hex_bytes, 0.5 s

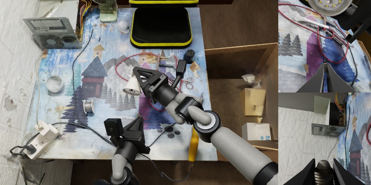R -13 585 323, -72 5 70, 14 99 7, 25. L -7 657 200, 33 27 90, 85 -49 -17, 4. Camera 711, -1 91 41, 100 2 0

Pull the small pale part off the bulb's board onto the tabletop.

800800800800800800FFF6DA7D5823849544B25FFF
